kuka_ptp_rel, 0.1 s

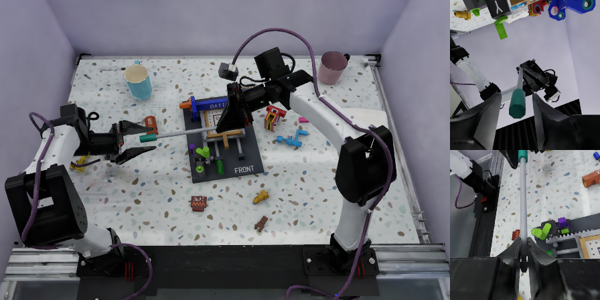R joints 27 107 93 -39 -67 -25, 301 24 220, -22 93 -31, 90 7 -43, 10. L joints 15 86 56 -57 66 -73, 276 204 197, 26 -88 -40, 94 14 31, 43. Camera -168 10 949, 48 0 -88, -1 -100 0

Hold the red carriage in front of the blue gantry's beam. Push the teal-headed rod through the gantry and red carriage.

R: GRIP(0.0)
L: PTP_REL {A1 0.11, A2 0.04, A3 0.07, A4 -0.21, A5 0.01, A6 0.24}
L: GRIP(43.1)
